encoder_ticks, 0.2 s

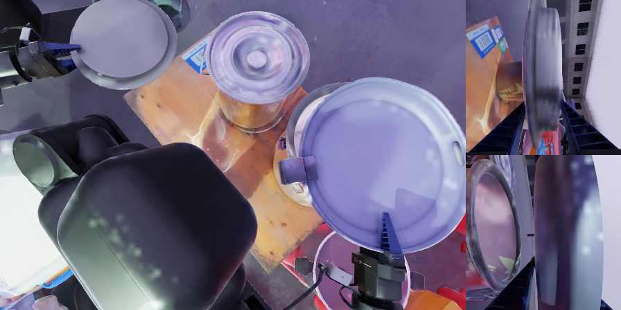R joints 40 -64 -30 -127 3 -36 -105, 347 -269 438, 70 71 7, -1 -8 100, 35. L joints 47 45 55 -59 156 96 106, 103 568 336, 95 -30 -12, 9 -10 99, 51. Camera 130 -58 958, 15 17 -97, 74 -67 0
2499,1319,1702,604,2082,1639,856,35,2579,2558,2669,1378,3819,3145,3252,51

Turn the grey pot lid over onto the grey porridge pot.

2388,1400,1800,703,2028,1486,838,0,2535,2703,2636,1457,3743,3179,3313,8
